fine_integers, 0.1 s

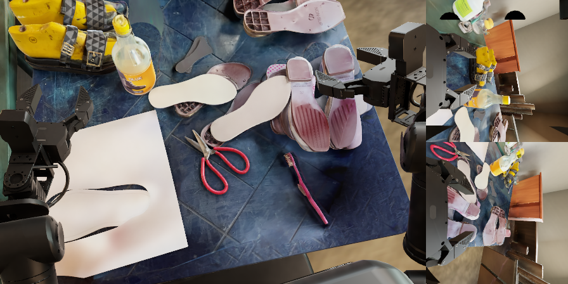R 481 -343 166, 78 21 -59, 25 -97 -2, 108. L 582 238 167, 93 -19 -33, -25 -96 -15, 82. Camera 156 25 807, 32 -9 -94, -28 -96 0
48145,-34295,16637,-26732,-3205,-13455,10780,58192,23790,16729,24951,-4576,18058,8215

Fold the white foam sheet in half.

48145,-34295,16637,-26732,-3205,-13455,10780,57483,23767,16366,25568,-7001,17036,8042
